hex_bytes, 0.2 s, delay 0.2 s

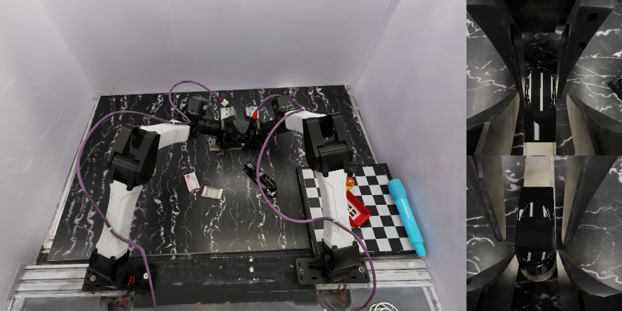R 23 816 590, -92 38 -4, -3 2 100, 36. L 3 785 587, 94 33 3, 5 -4 -100, 49. Camera 835, -2 84 55, 100 2 0

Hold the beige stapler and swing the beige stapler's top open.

800800800800800800FFF8047FE8037F87FE7F8BDB
